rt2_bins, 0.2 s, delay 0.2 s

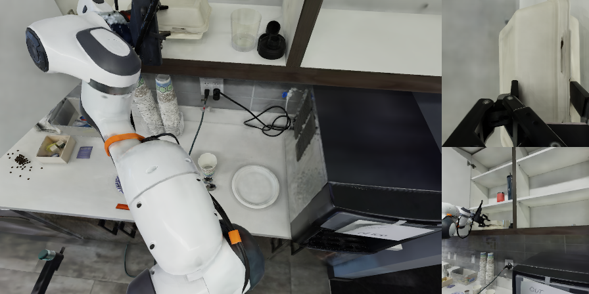R 747 267 729, 89 -34 -31, -33 -1 -94, 59. Camera 138 42 1080, 54 6 -84, 12 -99 0

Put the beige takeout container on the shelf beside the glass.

0 128 128 125 128 128 128 196
